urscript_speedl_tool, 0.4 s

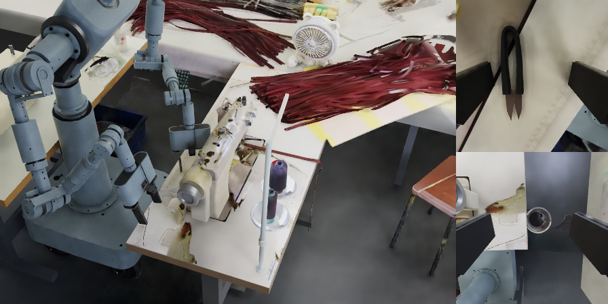R -248 1368 1174, 24 96 -11, -37 -1 -93, 88. L -141 1603 1604, 4 97 -26, -99 0 -14, 88. Camera 1620, 0 69 73, 100 0 0

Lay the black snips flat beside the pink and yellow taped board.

speedl(in_tool([0.000, 0.000, 0.000, 0.00, 0.00, 0.00]), a=5) # right
rq_move(1) # right
speedl(in_tool([-0.013, 0.033, 0.004, -0.01, -0.60, 0.01]), a=5) # left
rq_move(1) # left
